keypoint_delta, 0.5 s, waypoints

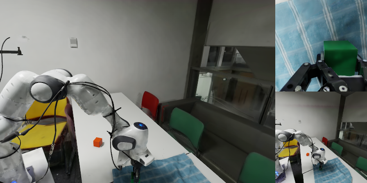R 18 715 615, -3 100 0, -1 0 100, 50. Camera 749, 1 31 95, 100 -4 0

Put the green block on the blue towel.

R504504500505501541506500462
